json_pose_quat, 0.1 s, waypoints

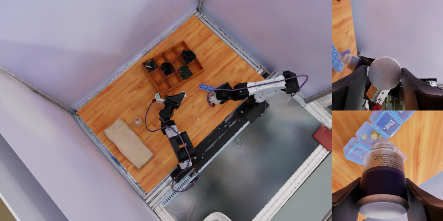R 184 -215 85, 47 -9 -88, 86 -17 48, 49. L 325 33 182, 39 -92 -1, 2 0 100, 38. Camera 90 399 1467, 17 -17 -97, -68 -73 1
{"right": {"position": [0.184, -0.215, 0.085], "rotation": [0.190, 0.747, 0.616, 0.161], "gripper": 0.049}, "left": {"position": [0.325, 0.033, 0.182], "rotation": [0.691, 0.696, 0.144, 0.134], "gripper": 0.038}}

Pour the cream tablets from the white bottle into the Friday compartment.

{"right": {"position": [0.187, -0.206, 0.083], "rotation": [0.092, 0.749, 0.649, 0.091], "gripper": 0.036}, "left": {"position": [0.324, 0.033, 0.182], "rotation": [0.688, 0.698, 0.147, 0.134], "gripper": 0.026}}
